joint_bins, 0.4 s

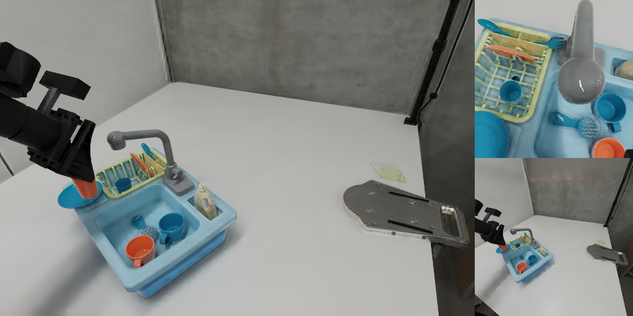R joints 13 110 84 -28 13 17, 459 82 235, 61 -9 -78, -14 -99 0, 38. Camera 192 -371 565, 74 35 -58, 40 -92 -4

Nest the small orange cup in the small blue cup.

146 145 148 120 141 147 115
